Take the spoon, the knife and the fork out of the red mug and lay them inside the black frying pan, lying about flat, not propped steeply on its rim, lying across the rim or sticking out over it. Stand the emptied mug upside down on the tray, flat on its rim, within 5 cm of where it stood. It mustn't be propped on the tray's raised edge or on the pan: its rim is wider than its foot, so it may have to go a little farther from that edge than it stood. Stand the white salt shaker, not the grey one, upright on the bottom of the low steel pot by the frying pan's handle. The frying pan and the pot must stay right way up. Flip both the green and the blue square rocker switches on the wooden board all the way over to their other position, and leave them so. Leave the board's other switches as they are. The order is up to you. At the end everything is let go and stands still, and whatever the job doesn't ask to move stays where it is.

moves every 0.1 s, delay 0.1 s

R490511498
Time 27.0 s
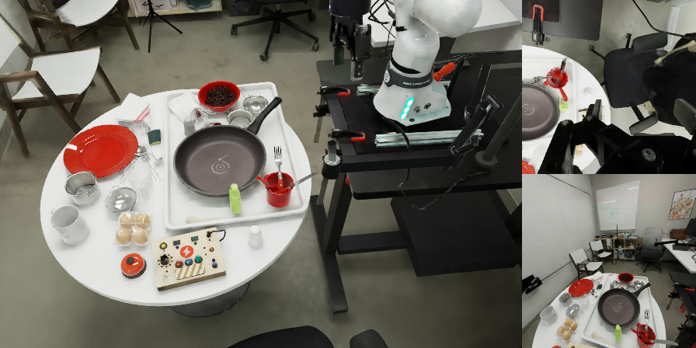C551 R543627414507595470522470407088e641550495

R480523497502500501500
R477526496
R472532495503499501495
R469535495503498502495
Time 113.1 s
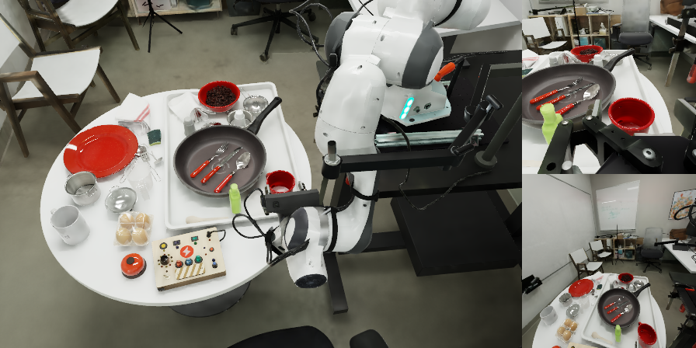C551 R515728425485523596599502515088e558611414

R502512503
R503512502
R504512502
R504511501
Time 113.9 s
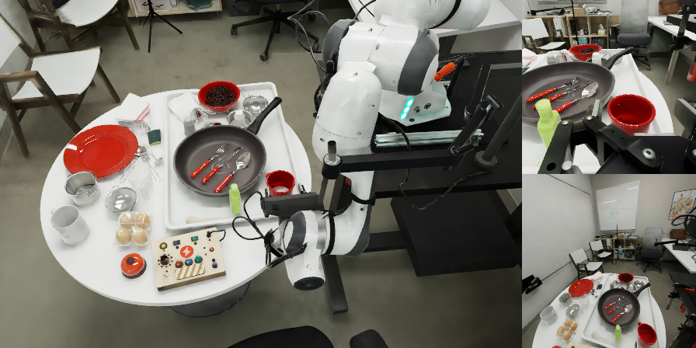C551 R515731426486522597599501514088e557615414

R501498499
R501498500
R501498500
R501498500
R501498500
R501498500
R501498500
R500498500
R500498500
R500498500
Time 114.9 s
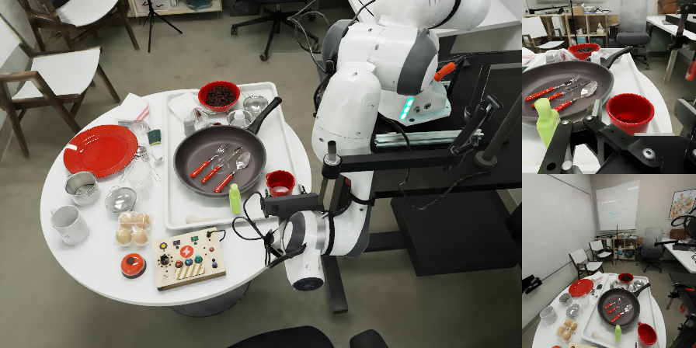C551 R515731425487522597599500513088e557615414

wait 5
R501514504
R501529507
R501534507
R500546508
R498554507
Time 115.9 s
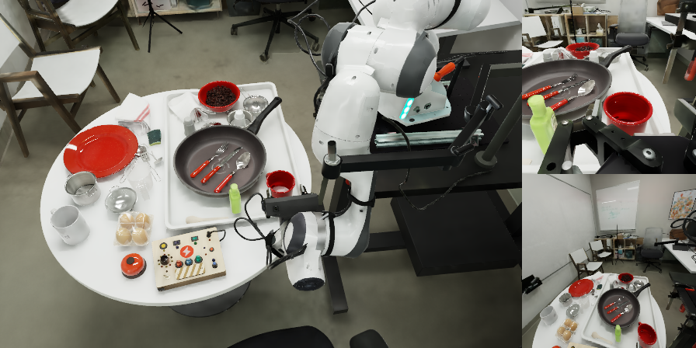C551 R516734427487522597599499513088e557618414

R496560507
R495548504
R494544507
R493541509
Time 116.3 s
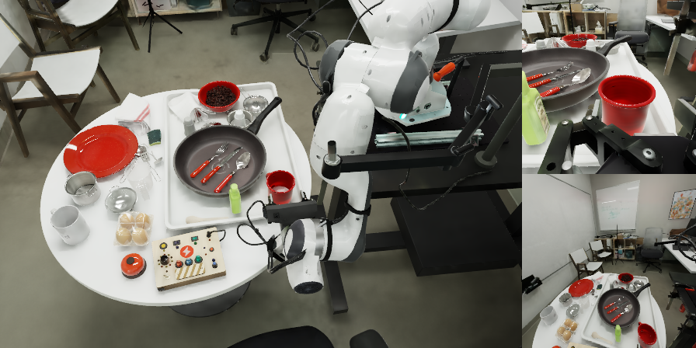C551 R517746430488521597599498513088e556627414

R492534513498500503500
R491528518498500503500
R491522521498500503500
R491517522498499503500
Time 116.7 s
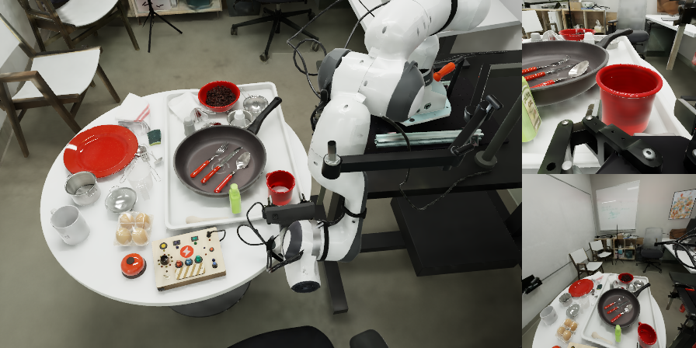C551 R517753434488521597599497512088e556633415

R492514521498499503500
R493511520498498503500
R494509517498498503500
R495507515498498503500
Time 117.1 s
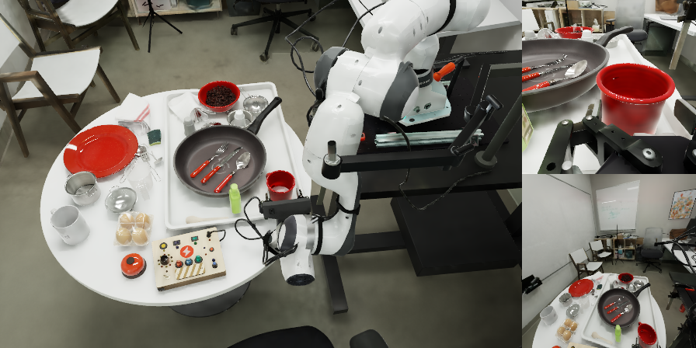C551 R515755440490521597599497511088e554633417

R495505513498498503500
R495504512498498503500
R495504511498498503500
R495504512498497503500
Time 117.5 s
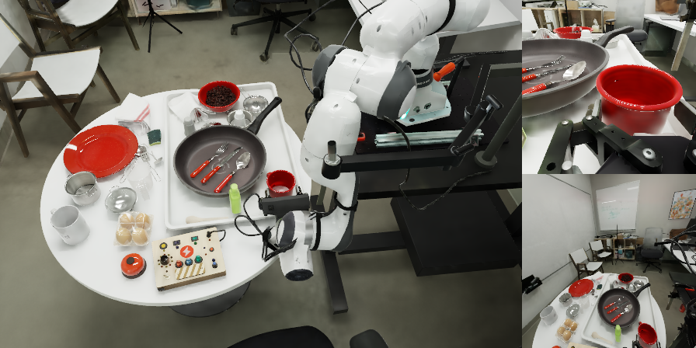C551 R515756443490521597599497511088e553633418

R495504510498497503500
R495504507498498503500
R496504504498498503500
R496504503498498503500
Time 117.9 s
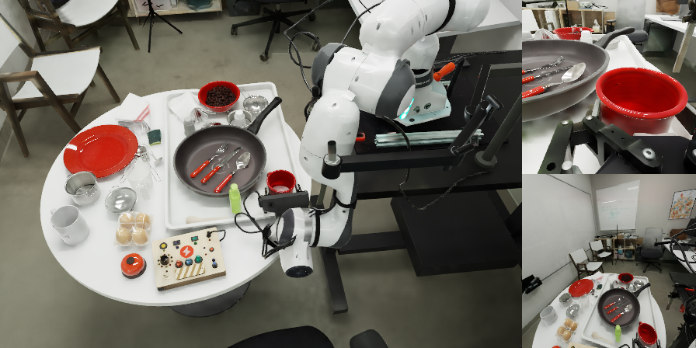C551 R515756445490521597599497511088e553632418

R496504502498498503500
R496504502498498503500
R497504502498498503500
R498502502
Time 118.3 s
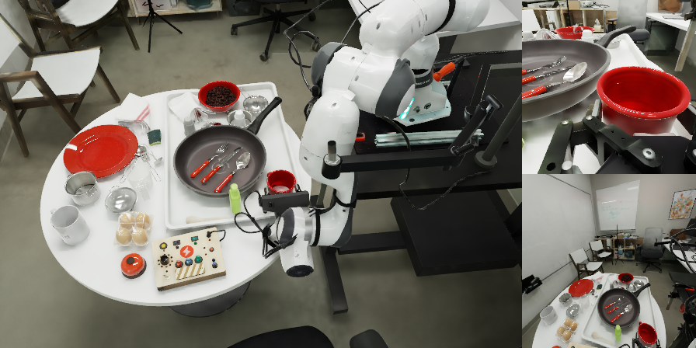C551 R514756445488522597599499512088e552632418

R499501501
hold
hold
hold
